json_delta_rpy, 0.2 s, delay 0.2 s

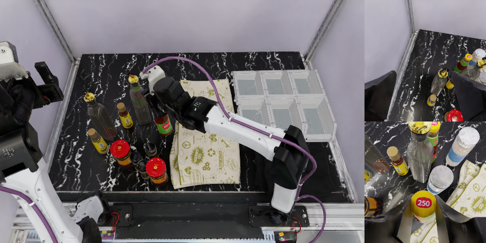R 322 116 242, 68 56 -47, 65 -76 4, 32. L 230 380 463, 96 21 -20, 22 -98 1, 86. Camera -177 6 953, 51 2 -86, 0 -100 -2

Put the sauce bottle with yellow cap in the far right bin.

{"right": {"position": {"x": 0.2, "y": -0.2, "z": 2.1}, "rotation": {"roll": 0.2, "pitch": -0.3, "yaw": -0.1}, "grip": 0.00}}
